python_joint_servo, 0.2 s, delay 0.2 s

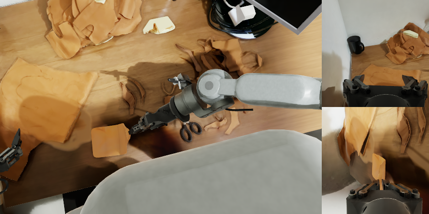R joints -23 37 -59 103 124 -29 1, 240 46 57, -12 83 -54, -1 -55 -84, 9. L joints 116 -69 -72 -135 -23 32 31, 304 347 228, 80 -18 -57, -24 -97 -3, 89. Camera 112 -15 1082, 17 -4 -98, -25 -97 0
right.servo_j([-0.410, 0.642, -1.028, 1.794, 2.159, -0.509, 0.021])
right.gripper.move(0.009)
left.servo_j([2.016, -1.207, -1.264, -2.359, -0.402, 0.567, 0.537])
left.gripper.move(0.089)

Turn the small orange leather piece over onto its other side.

right.servo_j([-0.418, 0.634, -1.106, 1.661, 2.035, -0.505, -0.319])
right.gripper.move(0.000)
